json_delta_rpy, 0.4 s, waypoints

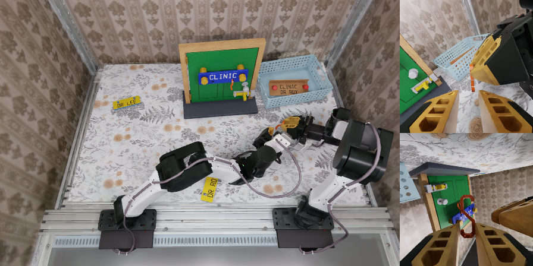R 322 -271 122, 45 87 -22, -87 48 12, 17. L 288 -229 119, 86 -49 -13, -50 -78 -37, 25. Camera -181 22 950, 49 3 -87, 0 -100 -3

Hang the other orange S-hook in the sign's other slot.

{"right": {"position": {"x": 0.9, "y": 0.7, "z": 17.3}, "rotation": {"roll": 1.6, "pitch": -1.4, "yaw": 0.4}, "grip": 0.00}, "left": {"position": {"x": 6.3, "y": -0.5, "z": -3.8}, "rotation": {"roll": -1.7, "pitch": -0.1, "yaw": 1.0}, "grip": 0.25}}
